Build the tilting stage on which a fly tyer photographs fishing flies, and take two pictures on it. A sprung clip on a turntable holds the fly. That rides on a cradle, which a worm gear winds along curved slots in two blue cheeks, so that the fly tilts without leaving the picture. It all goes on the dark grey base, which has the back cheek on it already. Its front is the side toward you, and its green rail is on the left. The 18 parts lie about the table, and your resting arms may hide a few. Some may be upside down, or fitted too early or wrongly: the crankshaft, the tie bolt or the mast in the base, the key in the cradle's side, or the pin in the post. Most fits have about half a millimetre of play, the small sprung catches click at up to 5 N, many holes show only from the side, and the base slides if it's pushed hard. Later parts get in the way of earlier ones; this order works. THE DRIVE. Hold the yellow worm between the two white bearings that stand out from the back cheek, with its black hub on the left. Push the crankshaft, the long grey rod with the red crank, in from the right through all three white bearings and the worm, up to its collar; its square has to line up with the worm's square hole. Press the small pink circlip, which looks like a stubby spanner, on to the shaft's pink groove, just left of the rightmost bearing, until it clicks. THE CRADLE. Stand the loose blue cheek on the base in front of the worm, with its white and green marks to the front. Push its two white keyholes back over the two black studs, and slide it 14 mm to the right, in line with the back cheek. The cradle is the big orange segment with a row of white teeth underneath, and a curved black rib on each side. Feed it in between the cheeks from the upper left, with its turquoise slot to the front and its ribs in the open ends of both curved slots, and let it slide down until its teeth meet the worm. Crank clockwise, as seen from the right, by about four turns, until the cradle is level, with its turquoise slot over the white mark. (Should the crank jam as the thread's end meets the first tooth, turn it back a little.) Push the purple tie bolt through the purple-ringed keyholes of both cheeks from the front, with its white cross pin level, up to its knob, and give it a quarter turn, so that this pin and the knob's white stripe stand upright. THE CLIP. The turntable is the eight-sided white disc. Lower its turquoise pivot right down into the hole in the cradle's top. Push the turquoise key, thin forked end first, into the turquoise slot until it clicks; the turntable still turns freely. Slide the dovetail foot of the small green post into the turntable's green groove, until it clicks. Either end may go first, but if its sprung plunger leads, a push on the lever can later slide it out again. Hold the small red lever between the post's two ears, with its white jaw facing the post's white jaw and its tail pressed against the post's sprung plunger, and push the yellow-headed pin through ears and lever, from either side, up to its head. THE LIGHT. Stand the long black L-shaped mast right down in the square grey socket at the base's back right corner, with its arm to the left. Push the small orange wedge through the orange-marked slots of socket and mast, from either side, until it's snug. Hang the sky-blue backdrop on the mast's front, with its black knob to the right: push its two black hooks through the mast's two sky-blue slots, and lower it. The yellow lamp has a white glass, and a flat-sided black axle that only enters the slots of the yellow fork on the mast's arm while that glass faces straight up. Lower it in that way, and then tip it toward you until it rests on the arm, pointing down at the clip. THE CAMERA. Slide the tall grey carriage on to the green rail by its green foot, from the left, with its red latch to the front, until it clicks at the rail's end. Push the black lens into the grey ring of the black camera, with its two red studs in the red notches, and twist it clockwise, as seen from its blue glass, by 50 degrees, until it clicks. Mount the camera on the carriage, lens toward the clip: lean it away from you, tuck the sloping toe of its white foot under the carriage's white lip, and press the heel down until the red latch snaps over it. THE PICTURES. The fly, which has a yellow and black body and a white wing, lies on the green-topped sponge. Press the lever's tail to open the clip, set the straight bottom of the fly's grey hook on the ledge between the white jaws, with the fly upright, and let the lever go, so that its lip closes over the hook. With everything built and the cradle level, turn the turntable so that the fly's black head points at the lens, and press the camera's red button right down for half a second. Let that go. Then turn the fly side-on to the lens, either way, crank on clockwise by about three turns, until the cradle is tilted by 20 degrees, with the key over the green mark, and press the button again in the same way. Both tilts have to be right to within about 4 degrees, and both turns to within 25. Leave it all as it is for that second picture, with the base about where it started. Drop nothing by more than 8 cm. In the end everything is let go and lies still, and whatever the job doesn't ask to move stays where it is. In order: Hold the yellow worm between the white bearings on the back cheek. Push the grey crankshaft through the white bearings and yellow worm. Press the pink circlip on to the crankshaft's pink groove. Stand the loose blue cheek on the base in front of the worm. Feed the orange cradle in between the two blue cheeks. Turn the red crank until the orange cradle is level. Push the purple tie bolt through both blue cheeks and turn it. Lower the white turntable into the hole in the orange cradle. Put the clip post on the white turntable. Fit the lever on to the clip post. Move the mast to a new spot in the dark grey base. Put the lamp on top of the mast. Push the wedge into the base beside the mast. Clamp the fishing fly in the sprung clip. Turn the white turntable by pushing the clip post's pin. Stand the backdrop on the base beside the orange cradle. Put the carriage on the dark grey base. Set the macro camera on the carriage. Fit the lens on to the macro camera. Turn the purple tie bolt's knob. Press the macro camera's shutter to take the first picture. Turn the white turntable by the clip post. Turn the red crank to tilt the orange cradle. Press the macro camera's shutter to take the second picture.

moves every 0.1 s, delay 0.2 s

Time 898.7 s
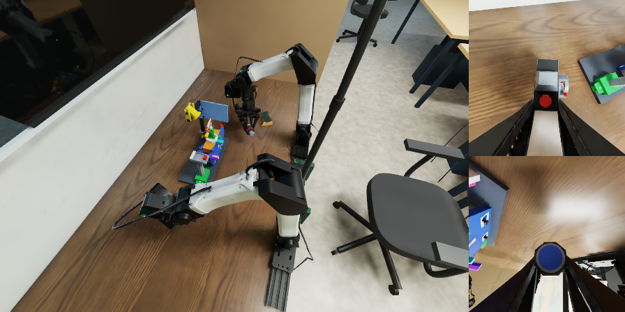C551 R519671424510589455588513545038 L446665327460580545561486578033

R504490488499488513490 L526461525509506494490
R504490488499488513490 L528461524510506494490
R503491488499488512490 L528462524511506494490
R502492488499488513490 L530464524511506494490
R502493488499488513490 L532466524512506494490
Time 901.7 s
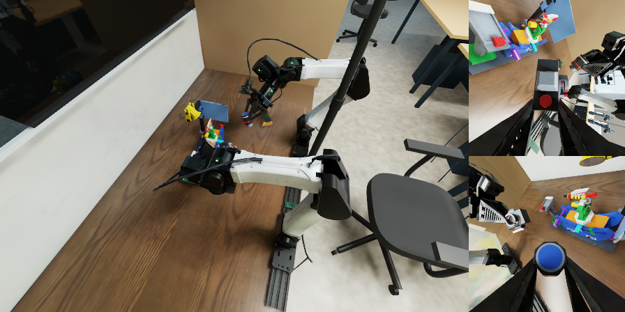C551 R513633400440558445464542583038 L497635356515553583552424539033

R499496476502484518490
R500496476502485517490
R499496476502484517490
R499497476502485517490
R500498476502485517490
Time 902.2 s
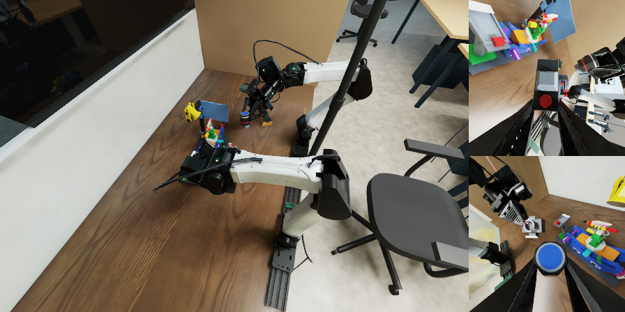C551 R511626392436542436439524576038 L497635356515553583552424539033

R501499476502485517490
R501498476502485517490
R501499476502485517490
R500502476502485516490
R500506476502485515490
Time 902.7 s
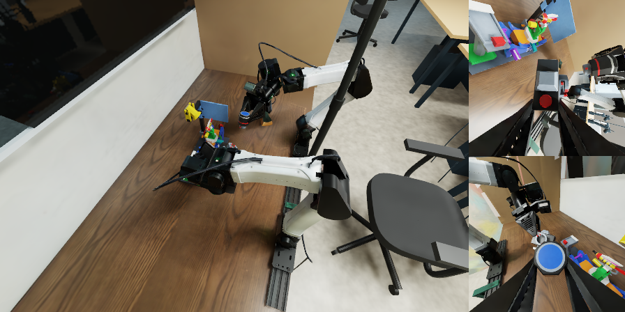C551 R510619384437524426424499564038 L497635356515553583552424539033

R499508476502485514490
R500510476502485514490
R500511477502486515490
R500516478502486514490
R499520479502486513490
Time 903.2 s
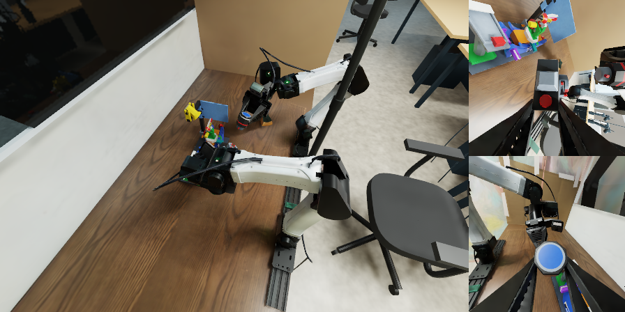C551 R509614375446508416418474550038 L497635356515553583552424539033

R498525482502488509490
R498527485502490506490
R498527489502493502490
R497525491502495499490
R497523493501497498490
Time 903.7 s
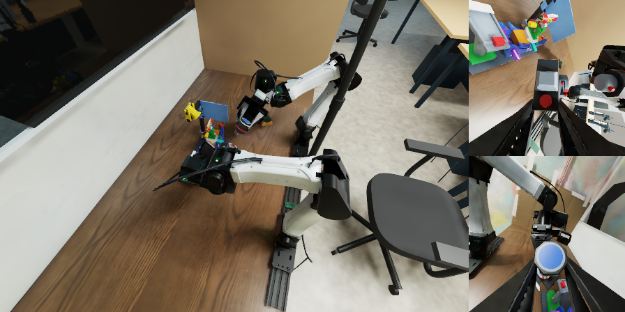C551 R508616370457500410419457539038 L497635356515553583552424539033

R496522493501498498490
R495523494501498497490
R494524494501498496490
R496522495501499496490
R498519495501499496490
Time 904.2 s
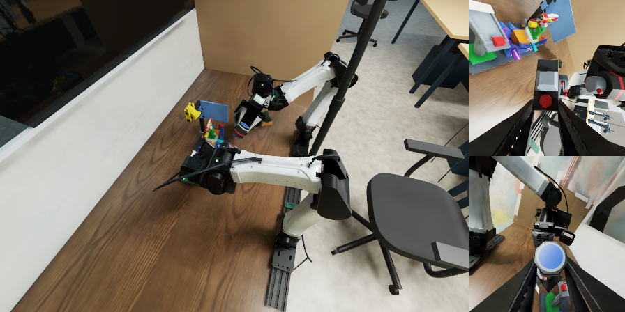C551 R507619368459499409419455537038 L497635356515554583552424540033

R499516496501499497490
R499516496500499497490
R499516497500499496490
R499517497501499495490
R499514498501500495490
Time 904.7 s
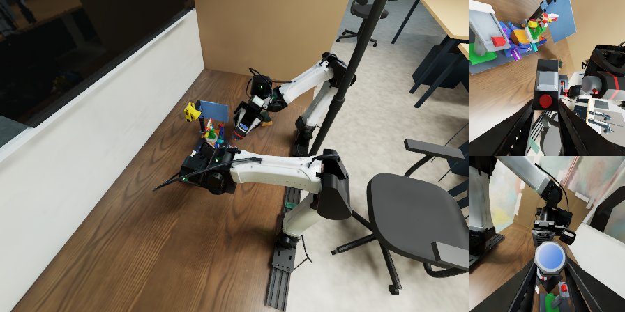C551 R507620368460499408419455536038 L497636356515554583552424540033

R500508498
R500504499
R499503500
hold
hold
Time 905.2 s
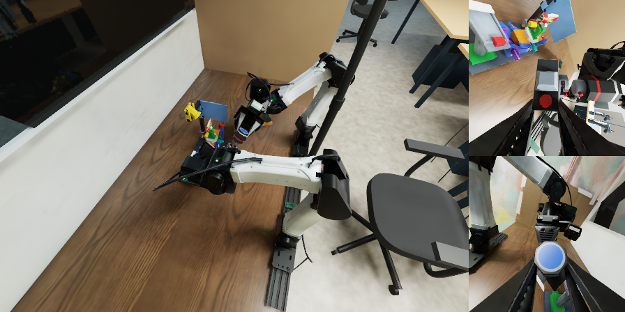C551 R507624367461502408416458535038 L497636356515554583552424540033

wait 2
R499501500
R498502500
R497504499
R497504499
R498502499
hold
R499499499
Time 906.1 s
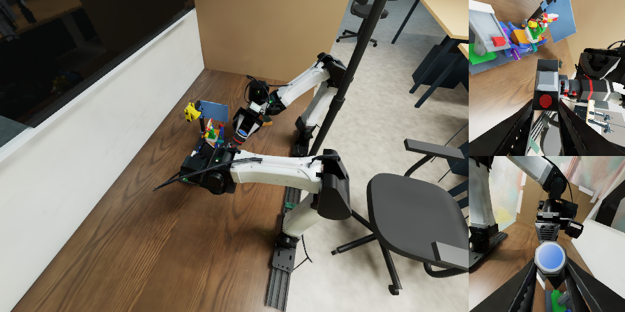C551 R506626367461503408416459535038 L497636356515554583552424540033

R498499499
R498500499
R498500499
R498498500
R498498500
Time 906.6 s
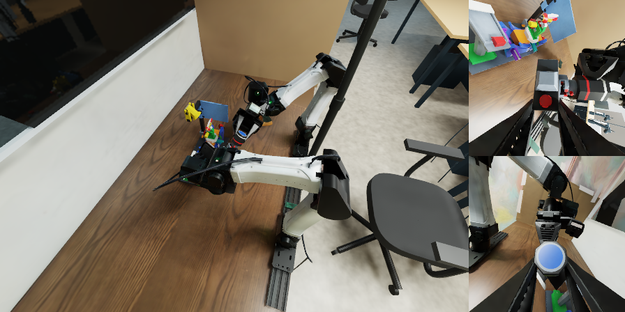C551 R506626367461502408416459535038 L497636356515554583552424540033

R499498500
R499498500
R499498500
hold
hold
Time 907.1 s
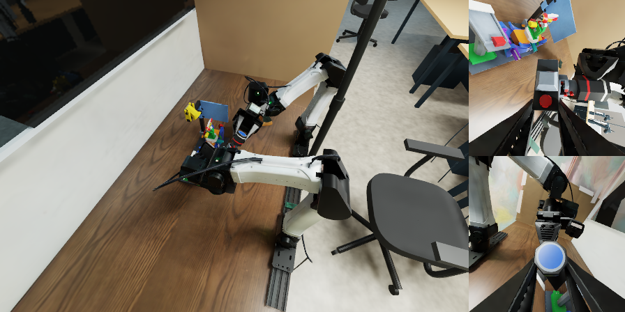C551 R506626366461502408416458535038 L497636356515554583552424540033

hold
hold
R500499500
R499499501
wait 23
R499500500
R499501499
hold
hold
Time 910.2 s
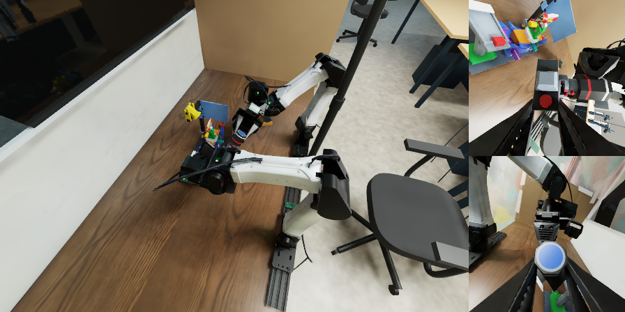C551 R505626366460502408416458535038 L497636356515554583552424540033

R499501500
hold
R499502499
R499502499
R498503499
R498503499
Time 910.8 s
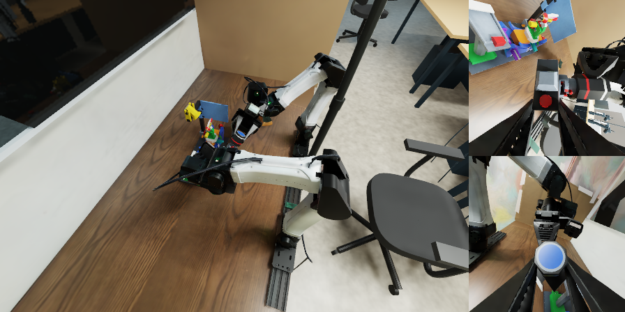C551 R505626366460502408417458535038 L497636356515554583552424540033

R499503499
R499503498
R499502499
R499502499
R499502499
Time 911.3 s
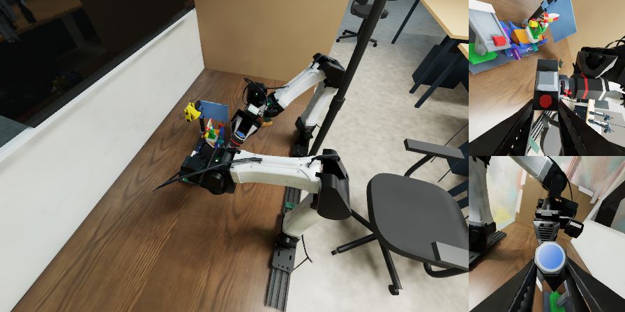C551 R504627366461502408416458535038 L497636356515554583552424540033

R499502499
R499502499
R499502499
hold
hold
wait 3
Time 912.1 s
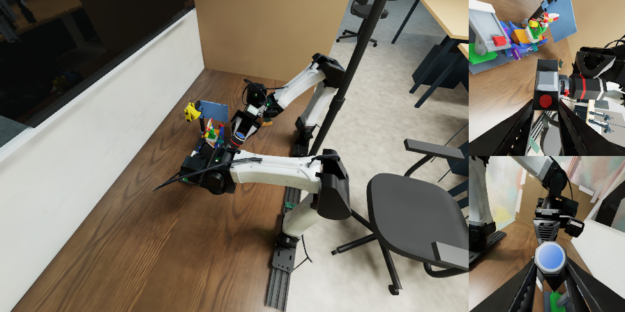C551 R504628366461502408416458535038 L497636356515554583552424540033

hold
hold
R501501500
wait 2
R500502500
R500502500
R500503500
R500503499
R499504499
R499504499
R499504499
R499504499
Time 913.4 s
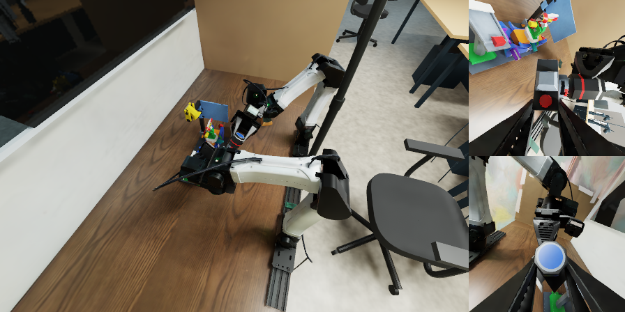C551 R504628366461502408417457535038 L497636356515553583552424540033

R498504499
R498504499
R499504499
R499503499
R500503499
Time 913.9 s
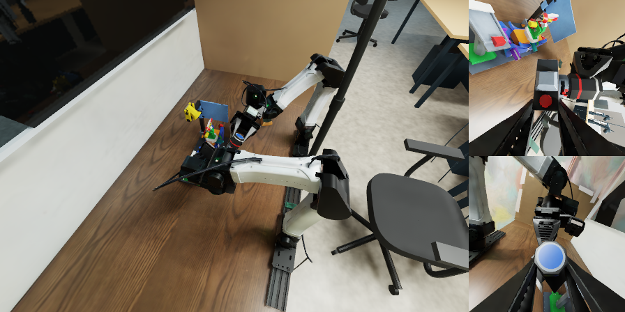C551 R504628366461501408417457535038 L497636356515553583552424540033

R500503499
R500502500
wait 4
R500502500
hold
R499502499
R499502499
R499502499498502499490
R499501500496504498490
R499501500495506496490
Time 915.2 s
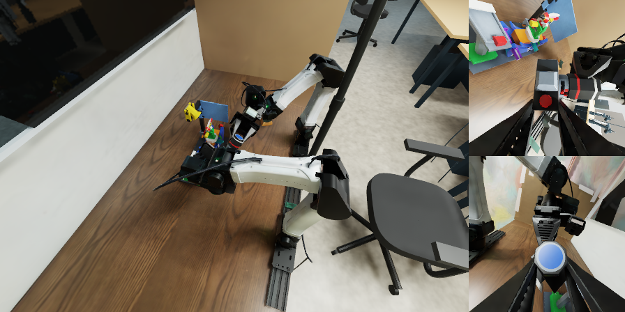C551 R503629365460501408417457536038 L497636356515554583552425540033

R498501500495507494490
R498500500494509492490
R498499500492512492490 L501498501
R499499501491513491490 L501497501
R497498501490515490490 L500497501
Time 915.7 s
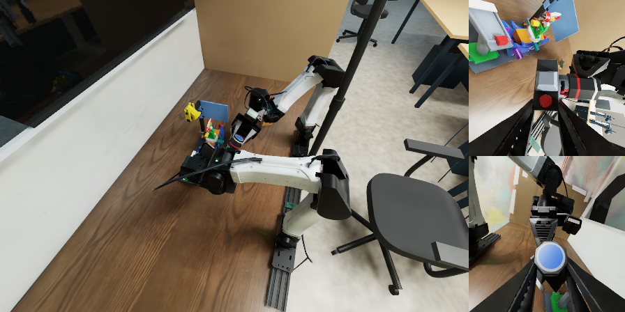C551 R503630365453497412419461545038 L497636356515555582552425541033

R496498501489515490490 L500497501
R495497501489516490490 L500497501
R495496501489516491490 L500497502
R496496501489516491490 L501497502
R496496501492511494490 L501497502
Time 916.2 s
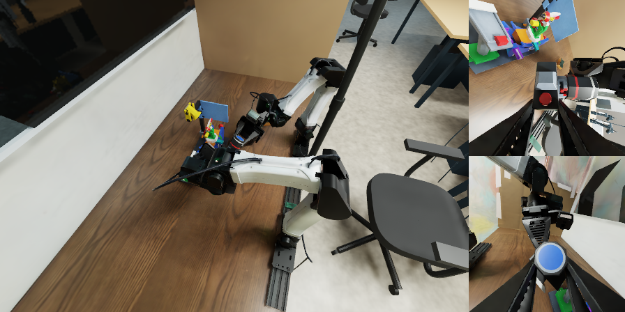C551 R503630365438493422425475561038 L497636355514555582553426541033

R497496501495507497490 L501497502
R497496501498504499490 L501497503
R498496501 L502497503
R499496500 L502497503
R499496500 L502497502
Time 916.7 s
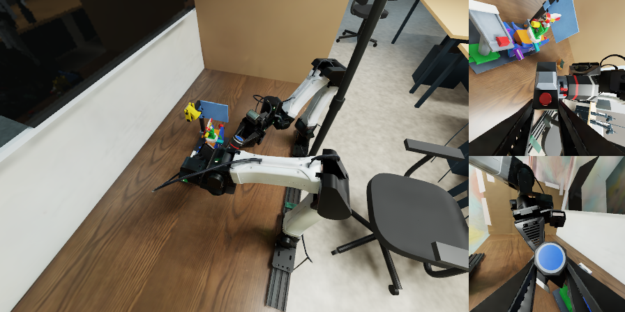C551 R502630365431492428430482569038 L496636355514555582552425541033

R499496500 L502498502
R499496500 L502498502
R499497500 L502498502
R499496500 L502498502
R499496500 L502498502
R499496500 L502498502
R499496500 L502498502
R500498500 L501499501
R500500500 L500500500500500500490
R500500500498503499490
R499500500497504498490
R499500500495507496490
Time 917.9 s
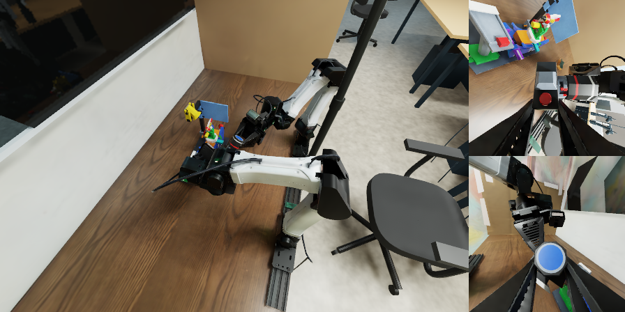C551 R502630365430492429431483570038 L496636355514555583552425541033

R499499500493510495490
R499499500492512494490
R499499500492512494490
R500499500492512494490
R500499500492511494490
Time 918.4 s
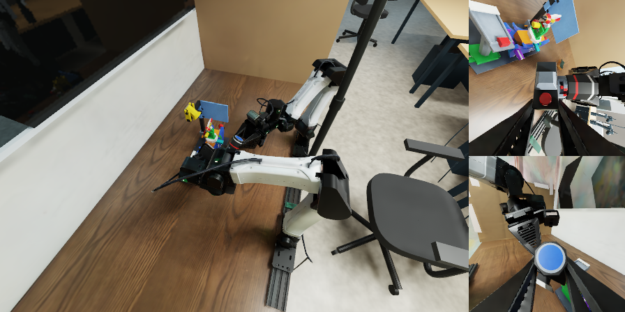C551 R502630365422491439439494579038 L496636355514555582552425541033

R500499501493510495490
R500498500494508496490
R500498500496505497490
R500498500498503499490
hold
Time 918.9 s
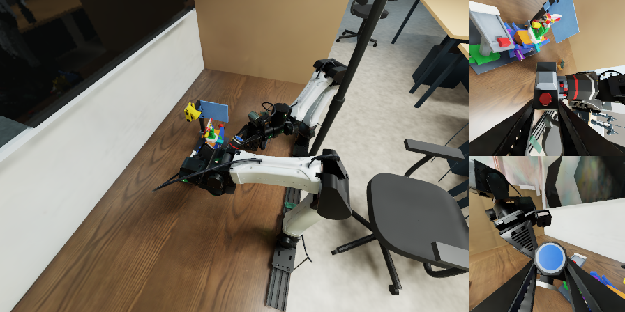C551 R502630365414491450450504586038 L496636355514555582553426541033

hold
hold
hold
hold
hold
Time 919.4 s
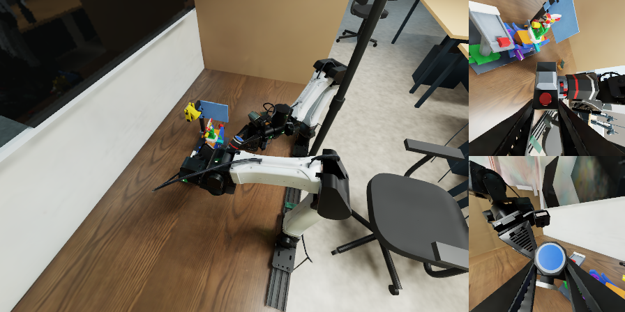C551 R502630365413491451451505587038 L496636355514555582553426541033

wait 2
R500499500499501499490 L500500500
R499500499498503498490
R499500499495507497490
R499500499493510495490
R498500500491512494490
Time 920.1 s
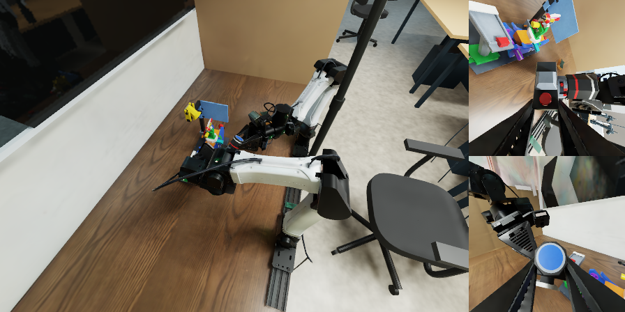C551 R502630365411491454454508588038 L496636356514555582553426541033

R498500500491512494490
R498500500492511494490
R497501499493509495490 L499501498
R497501499495506497490 L499501498
R497501499497503498490 L499501498
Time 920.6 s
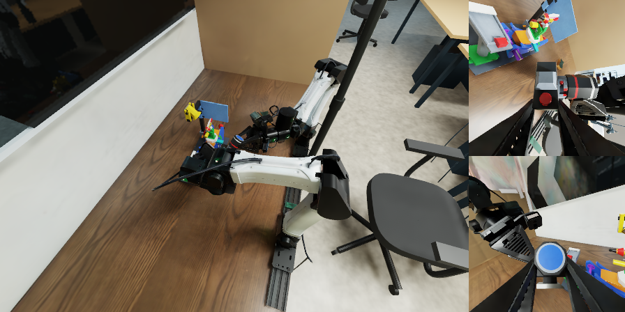C551 R502629365405494469468519593038 L497636356514554583553425540033

R497501498498502499490 L499501499
R497501498
R497501498
R497500498
R498500499
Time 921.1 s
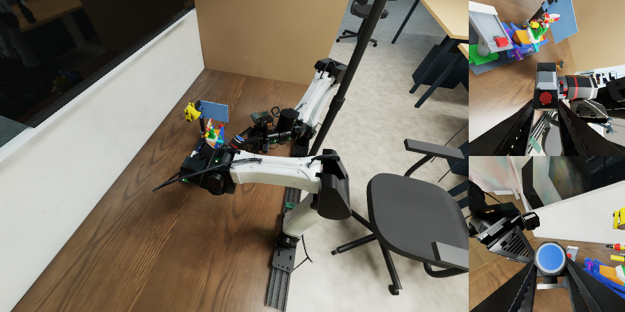C551 R502630365404494472471522593038 L496636355514555583553425541033

hold
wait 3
L501500500
R500500499 L500500500
R500500499500500500517
R500500500500500500517
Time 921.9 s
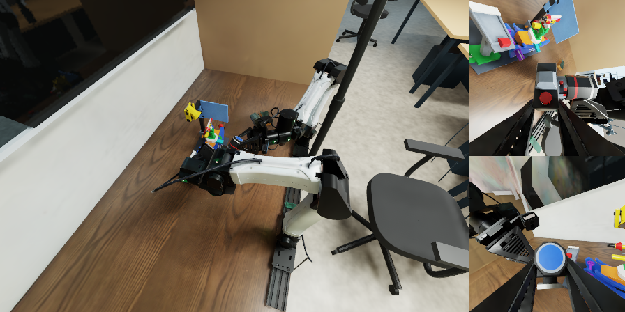C551 R501630365404494472471522593038 L496636355513555582553426541033

R501500500500499500511
R502498500 L498505497497501504490
R502498500 L497506497496501504490
R502499500 L497506497496501504490
R507499502 L498505497497501504490
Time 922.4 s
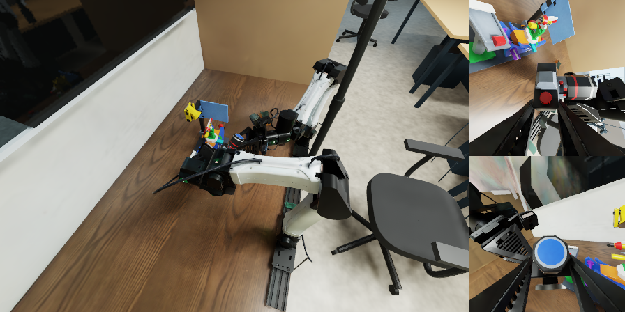C551 R501630365404495473472522593053 L497635356515552584549422539033

R512500504 L498504498498500503490
R518502506 L499502498
R519506507
R517508508
R513508508
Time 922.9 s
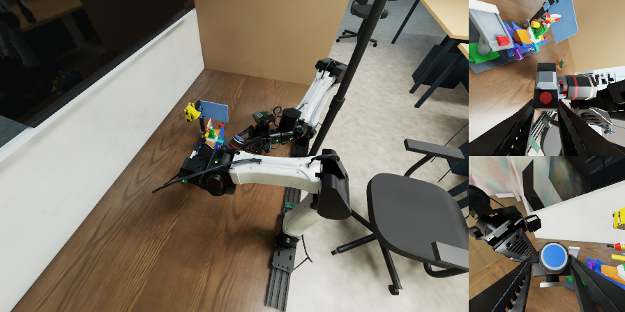C551 R505628365405493471470523592053 L496636355514555583552425541032

R512509507502502499500
R511509507502502498500
R510509507502502498500
R510507508
R509508507
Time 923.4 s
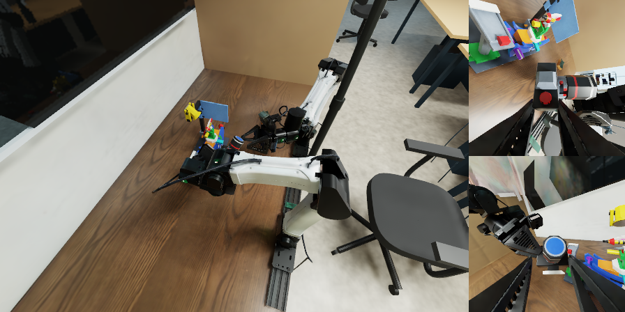C551 R510629366405493471470523592053 L496637355514555583552425541032

R507509507
R504508506
R503509504
R502508504
R502508504
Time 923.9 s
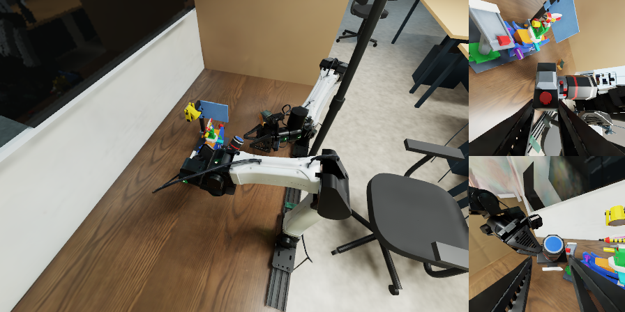C551 R511629367404493471471524593053 L497637355514555583552425541032

R502508504
R502506503
R501504502
hold
hold
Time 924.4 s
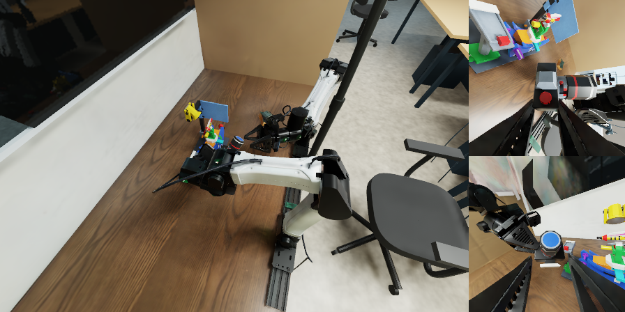C551 R512630368404495472472523593053 L497636355514555583552425541032

hold
hold
R495504506503502499500 L497500503495500500490
R489509513506504498500 L494500506491500500490
R483514522511507496500 L487499508484499502490
R479516528515508495500 L480498509479497503490
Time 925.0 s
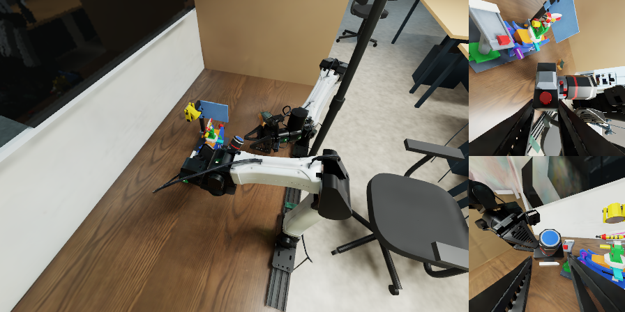C551 R511632369404497473473520594053 L497636356514557581552426543032

R479515530517508495500 L476502508475494503490
R478512528517507495500 L474504506472491504490
R477511527517506494500 L473504505472489506490
R476508527516506493500 L471503504472487508490
R475504524514505494500 L470501503473485510490
